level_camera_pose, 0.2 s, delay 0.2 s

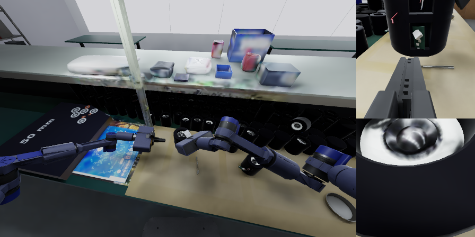R 27 534 362, -35 75 57, 85 0 52, 81. L -95 575 397, 98 17 -2, -1 -3 -100, 0. Base. Camera 731, -1 71 70, 100 2 0
R507634341465575557585500552081 L476644349598517498499497400000 B500500500

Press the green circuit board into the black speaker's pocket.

R505628362467570564589500546041
